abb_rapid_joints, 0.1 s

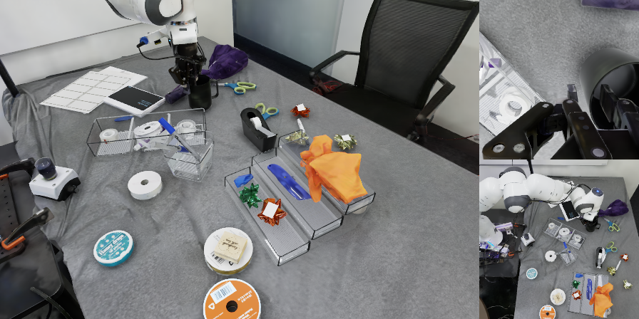R joints -7 48 15 -85 -14 131 85, 712 57 95, -1 0 -100, 96 26 0, 31. Camera 245 -732 572, 48 58 -66, 75 -66 -3
MoveAbsJ [-7.3,48.2,14.7,-84.6,-14.4,130.8,85.4], vmax, fine, tool0;
g_MoveTo 31.0;

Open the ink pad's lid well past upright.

MoveAbsJ [-7.3,47.6,14.8,-84.4,-14.3,130.1,85.4], vmax, fine, tool0;
g_MoveTo 36.5;
